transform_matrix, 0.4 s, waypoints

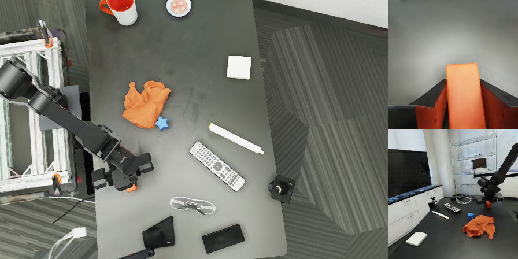R 210 -290 24, 10 -58 -81, -98 -18 0, 27. Camera 409 -340 1125, 3 17 -98, 99 -15 0
matrix: 0.146 -0.984 0.103 0.210 -0.797 -0.179 -0.576 -0.290 0.585 0.002 -0.811 0.024; gripper: 0.027

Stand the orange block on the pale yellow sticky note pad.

matrix: 0.300 -0.932 0.202 0.221 -0.766 -0.362 -0.532 -0.308 0.569 0.005 -0.822 0.068; gripper: 0.012
